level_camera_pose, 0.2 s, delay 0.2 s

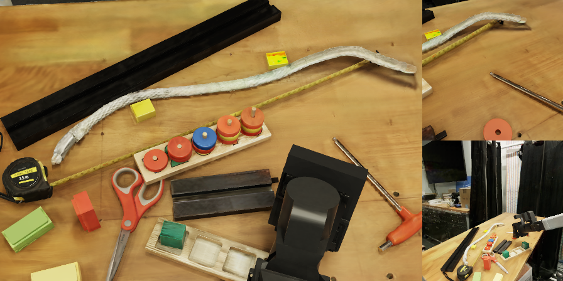R 145 740 348, 34 47 82, 93 0 -38, 48. Camera 777, 0 85 53, 100 0 0
R536685337534547582593500462048

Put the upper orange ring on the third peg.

R538684339534545582592500462049
